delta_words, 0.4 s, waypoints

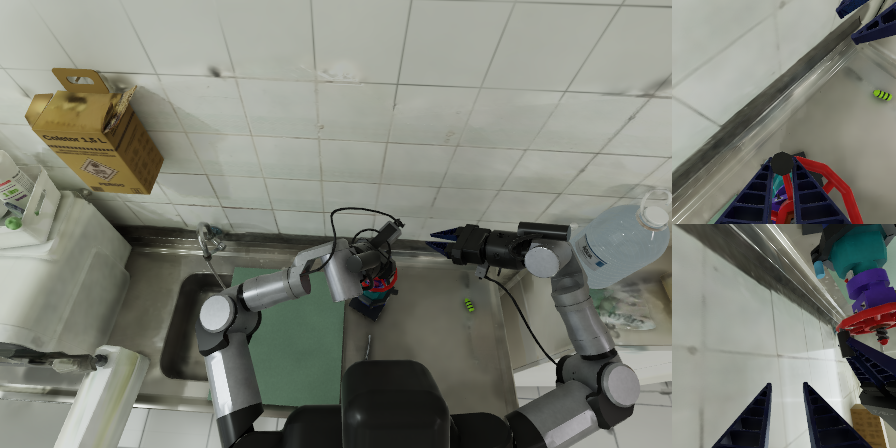R 243 878 434, -69 61 39, -56 -11 -82, 28. L 127 917 407, 49 73 47, 68 1 -73, 17. Camera 1170, -1 88 48, 100 1 0

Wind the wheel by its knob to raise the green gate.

R right 0 open 1 L left 25 away 8 tipaway 0 close 7
